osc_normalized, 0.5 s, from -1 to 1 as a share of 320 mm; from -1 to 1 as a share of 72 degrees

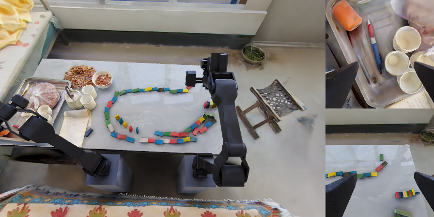R 349 -227 273, 76 0 -65, 0 -100 0, 86. L 196 645 112, 14 17 -98, 90 -44 5, 86. Camera -149 -39 845, 50 -1 -87, 2 -100 2

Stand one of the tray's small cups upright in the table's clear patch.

[0.000, 0.000, 0.000, 0.000, 0.000, 0.000, -1.00, -0.004, -0.012, -0.036, -0.002, -0.002, -0.001, 0.07]
